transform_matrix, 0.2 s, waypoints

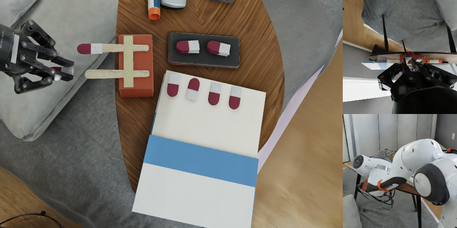R 521 -268 64, 8 -65 -76, 99 12 0, 25. Camera 299 -480 629, 27 0 -96, 10 -99 3
matrix: -0.097 0.992 0.079 0.521 0.751 0.125 -0.648 -0.268 -0.653 -0.004 -0.758 0.064; gripper: 0.025

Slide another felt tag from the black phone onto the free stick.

matrix: -0.112 0.989 0.101 0.521 0.769 0.151 -0.621 -0.263 -0.629 0.008 -0.777 0.051; gripper: 0.000
